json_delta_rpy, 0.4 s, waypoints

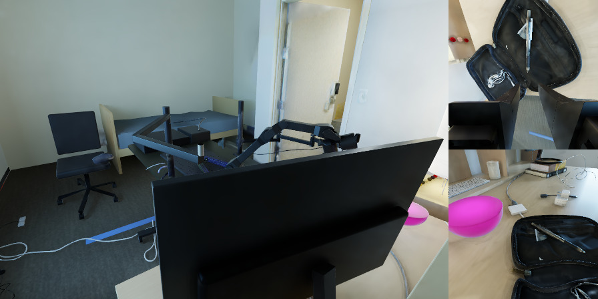R 404 324 133, 9 38 -92, -20 -90 -39, 26. Camera 876 -667 603, -76 55 -33, 59 81 0

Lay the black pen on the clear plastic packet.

{"arm": {"position": {"x": 43.9, "y": 27.8, "z": -72.9}, "rotation": {"roll": -18.5, "pitch": -20.9, "yaw": -0.9}}}
